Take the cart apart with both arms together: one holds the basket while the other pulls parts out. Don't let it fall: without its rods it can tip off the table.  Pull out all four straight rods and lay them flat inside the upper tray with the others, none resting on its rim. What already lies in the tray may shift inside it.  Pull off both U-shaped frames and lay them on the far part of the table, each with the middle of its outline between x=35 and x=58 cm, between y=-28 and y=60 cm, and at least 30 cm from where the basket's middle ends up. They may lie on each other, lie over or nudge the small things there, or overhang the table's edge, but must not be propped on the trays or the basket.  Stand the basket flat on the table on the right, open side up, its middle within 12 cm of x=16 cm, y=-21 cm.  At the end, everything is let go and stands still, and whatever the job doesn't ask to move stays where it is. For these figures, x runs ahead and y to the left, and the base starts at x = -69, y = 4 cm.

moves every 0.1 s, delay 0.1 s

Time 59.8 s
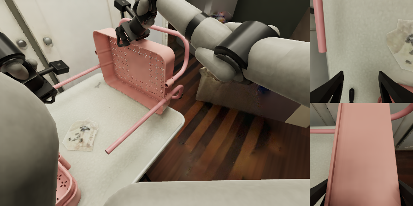C545 R467571406443570544563503577074e537537313 L402597355479591537573540444048e412521260

L517506566504500510500e513548556
L520511564503500508500
L518515556501500508500
L519508555502500507500
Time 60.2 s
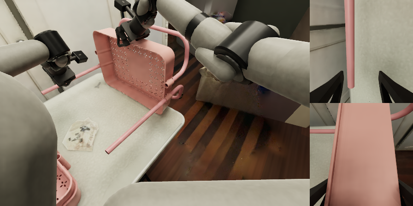C545 R467571406443570544563503577074e537537313 L404599380463584540566555448048e417537281

L517499540503501504500
L513499524502501501500
L507500510
L501500504
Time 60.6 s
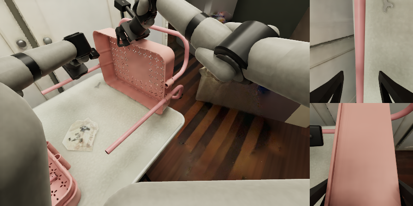C545 R467571406443570544563503577074e537537313 L408600393457580543562560449048e427542292

L503500502
L503500502
L503499502
L503499502
L503500502
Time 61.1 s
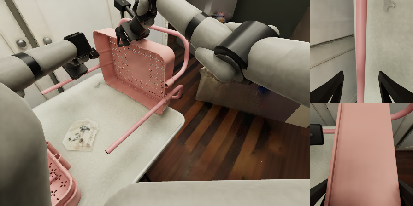C545 R467571406443570544563503577074e537537313 L408600393457580542562560449048e427542293

hold
hold
hold
hold
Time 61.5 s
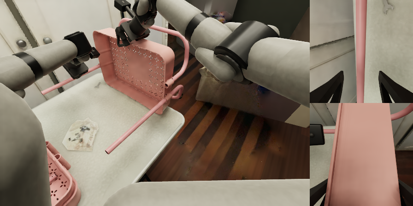C545 R467571406443570544563503577074e537537313 L408600394458580543562560449048e427542293

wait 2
R500501502 L499502501
R501501502 L498504502
R500503502 L494513506
R501504502 L491520510
R501505502 L490527510
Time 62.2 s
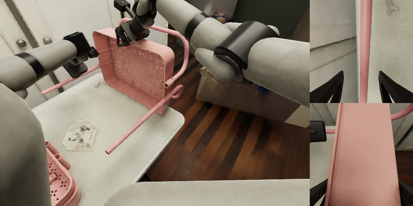C545 R467571406443570544563502578074e537537313 L407600396458579544562560450048e428543294

R501506502 L492529509
R502507502 L496519507
R502508503 L500511504
R503508503 L501505502500501500460
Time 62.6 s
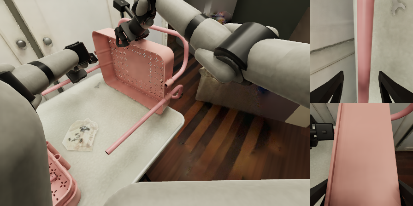C545 R466571406443570544563502578074e537538313 L402610399458580543562560450048e432548298

R503508503 L500503500500501500460
R503507503 L499502499500500500465
R503508503 L499502499500500500484
R503508503 L499501499500500500484
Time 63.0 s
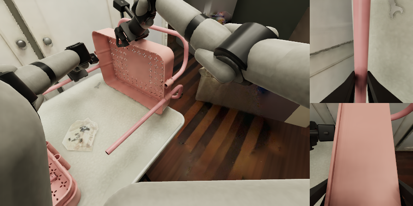C545 R466571406443570544563502578074e537538313 L403610400458580543562560449016e433548298

R504508503 L499501499500500500484
R504508503
R504508504
R504508504
R503508503
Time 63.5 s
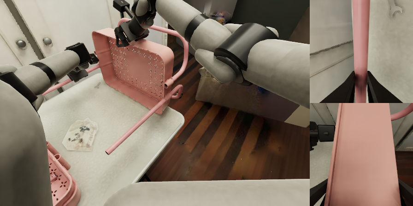C545 R466571406443570544563502578074e537538313 L403610400458580543562560449016e433548298

R503508503
R504508503
R503508503
R504508503
R504508503
R504508503
R504508504
R504508504
R504507503
R504508503 L498501497498500498490
R504508503 L497502494496499495490
R504508504 L496504489493498490490
R505508504 L494506486491497487490
R505508504 L490505484490498486490
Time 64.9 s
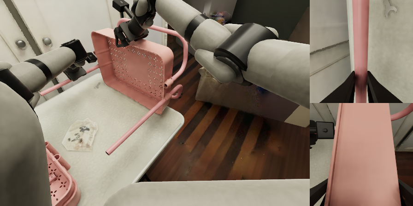C545 R466571406442569544562502578074e537538313 L403610398466585539567551446016e432546298

R507508505 L489506482489498486490
R508508505 L489507483489498489490
R511509507501503498490 L490508485491498492490
R515509512502504497490 L496508491495499497490
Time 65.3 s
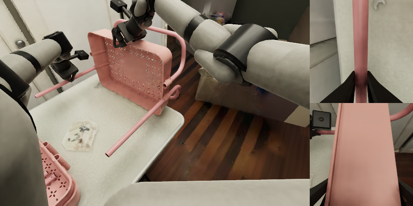C545 R463571404440569541560504580074e537538313 L400609394482594529575533442016e433542298

R515508511502504497490 L498508493497499499490
R515508511502504497490 L498508493497499500490
R515509510502504497490 L498508493497499500490
R515508510502504497490 L498508493497499500490
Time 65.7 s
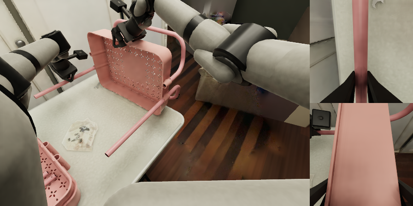C545 R463571404440569541560504580074e537538313 L400609394483594528575531442016e433542299

R515508510502504497490 L498508493497499500490
R515508510502504497490 L498508493497499500490
R515508510502504497490 L498508493497499500490
R515508510502504497490 L498508493497499500490
R515508510502504497490 L498508494497499500490
R515508510502504497490 L498508494497499500490
R515508510502504497490 L498509494
R515508511502505497490 L498509494
R515508511502505497490 L498509494
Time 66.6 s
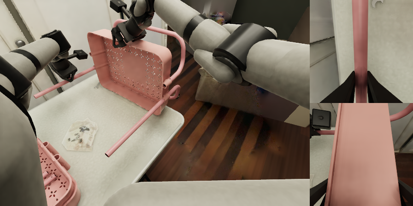C545 R463571404440569541560504580074e537538313 L400609394483595528576530442016e434542299

R516508511502504497490 L498508493498498502490
R516509510502504497490 L498508492498498504490
R516509511502504497490 L497508491503497511490
R516508511502504497490 L496508490507497517490
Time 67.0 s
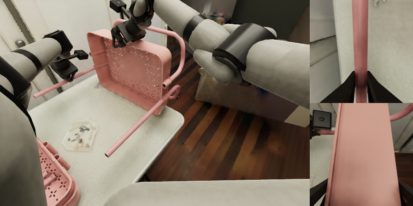C545 R463571404440569541560504580074e537538313 L400609394480594528575533443016e433542299

R516508511502504498490 L494509489506498514490
R516508511502504498490 L494510489504498508490
R516509511502504497490 L493510489498498501490
R517509511501505497490 L493509489494498496490
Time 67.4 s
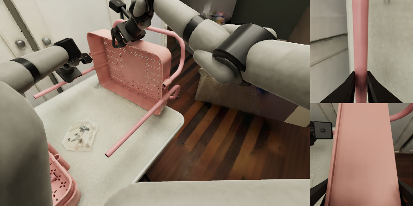C545 R463571404440569541560504580074e537538313 L400609393464585538568552448016e428544294

R517508511501505498490 L494510488490498490490
R518509511502505497490 L496510489488497487490
R518509512502505497490 L497511489488497488490
R519509512501505497490 L498511489491498491490
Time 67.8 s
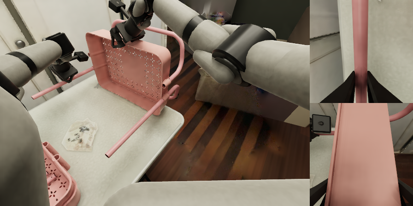C545 R462571403440568541559504580074e537538313 L399609392475592529574537445016e430542296

R520509513501505497490 L498511491494499496490
R517509510501504497490 L503507499
R516509509501504497490 L507504502
R517509510502504497490e504504501 L507503502
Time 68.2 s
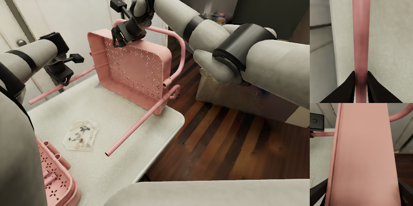C545 R463571405440568542561504580074e537538313 L396611388479595522578530445016e432541297

R515509508501503497490 L506503502
R515509508501503497490 L506503502
R515508508501503497490 L506503502
R515509508501503497490 L506503502
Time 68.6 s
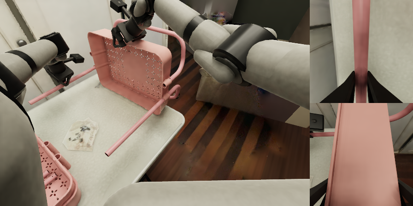C545 R463571405441568543561504579074e537538313 L396611388479595522578530444016e432541298

R515509508501503497490 L505503502
R515509508501503497490 L505503501
R515509508501503497490 L505502501
R515509508501503497490 L504502501
R515509508501503497490 L503502501
R515508508501503497490 L503502501
R515508508501503497490 L503502501
R515509508501503497490 L503502501
R515509508501503497490 L503502501
R515509508501503497490 L503502501
R515509508501503497490 L502502501
R515509508501503497490 L502502500
R514509508501503497490 L502501500
R514509508501503497490
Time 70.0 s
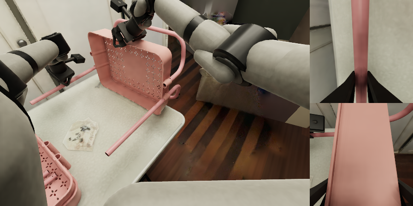C545 R463571405441568543561503579074e537538313 L397611389479595522577530444016e432541298

R514508508501503497490
R514508508501503497490
R512508506501503497490 L497497500
R510507505501503497490 L495494500
R510507506500503497490 L486492489
R510506506501503498490 L477492478
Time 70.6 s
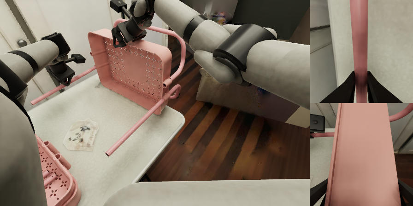C545 R463571405441568543561503579074e537538313 L398611389480595522577529443016e431541297

R510506505501503498490 L465491467
R511506506501503498490 L457492460500497502490
R512507506500503498490 L459484465500496503490
R512506506500502498490 L459472474502495504484
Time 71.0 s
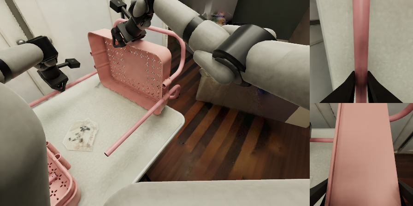C545 R463571405441568543561503579074e537538313 L394612378485597521575525439016e423538288

R512506506500502498490 L466467474502495503484
R512506506500502498490 L472467469502496502484
R513499507500503498490 L476476450499496501490
R514491507500503498490 L477482435498496499490
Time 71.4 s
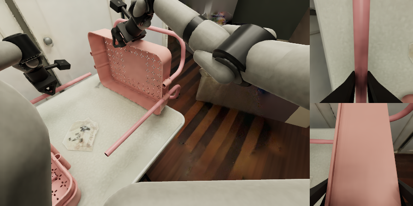C545 R463571405441568543561503579074e537538313 L392607367488597519575522438016e417531277

R513488507501502498490 L477482427497496499490
R510487505 L475480427498496499490
R508487504502501498490 L479480429498496499490
R506487504503501498490 L480482429498496499490
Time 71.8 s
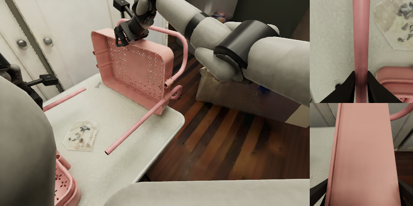C545 R466571406442569543562504578074e537537313 L394607343496599512576511436016e412521260

R504487503504501499490 L482483429498496498490
R504488503504501500490 L483483429498497498490
R503490504503500500490 L484483429498497498490
R500494503 L485484429498497498490
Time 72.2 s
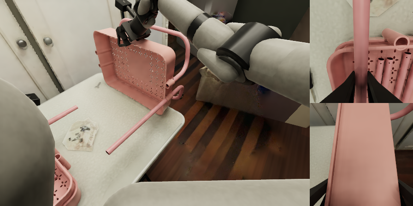C545 R468571406444570544564503577074e538538314 L395606315505600506575500434016e415510240

R498497502 L485486429497497499490
R499500502 L485487428497497499490
R499501502 L487488428497498499490e533478461
R501501502 L487488427497497499490e535479466
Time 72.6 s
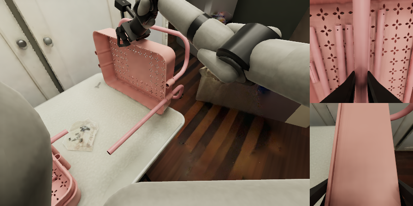C545 R467571406443570544563502578074e539538314 L398605287515599499574488433016e423503223

R501500502 L487493429496497499490
R501500502 L488497432495497499490
R502500503 L486507455497497501490
R502500503 L483518472499497504490
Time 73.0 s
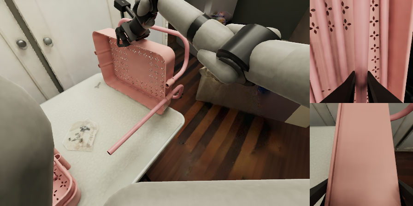C545 R467571406443569544563502578074e539538314 L400605260524597494571478433016e433498214

R502500503 L485528489500498505490
R502500503 L487532497501499504490
R502500503 L486530500501499504490
R502500502 L487528499501498504490
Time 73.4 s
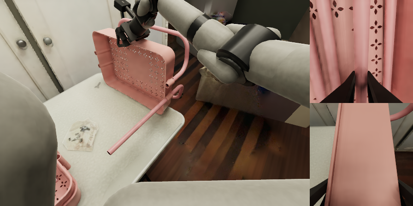C545 R467571406443569544563502578074e539538314 L400616255524597493572477434016e430500217

R502500503 L486516501501498505490
R502500503 L486507500501499504490
R502500503 L484500499501498505514
R502500503 L484497499501498505511
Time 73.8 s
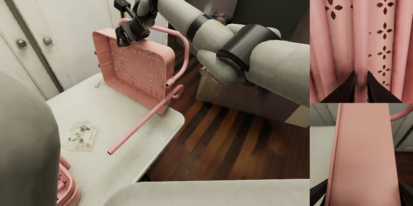C545 R467571406443569544563502578074e539538314 L400625256525597493571477434016e425503223

R502500503 L486496498500498504510
R502500502 L485496498500498505500
R502500502 L485496499501498505500
R502500502 L485495498501498505500
